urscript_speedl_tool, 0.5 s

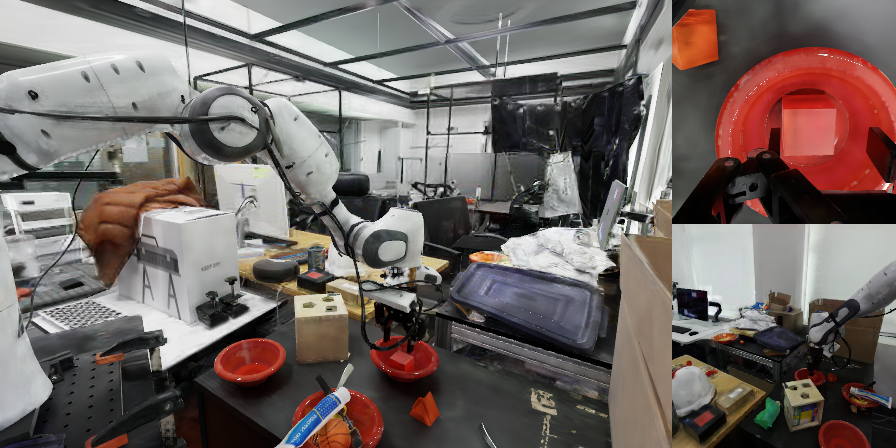R 154 462 741, -3 100 -2, -73 -1 68, 65. Camera 551, 0 20 98, 100 1 0

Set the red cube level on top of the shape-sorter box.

speedl(in_tool([0.000, 0.001, 0.054, 0.01, 0.01, -0.01]), a=5)
rq_move(67)
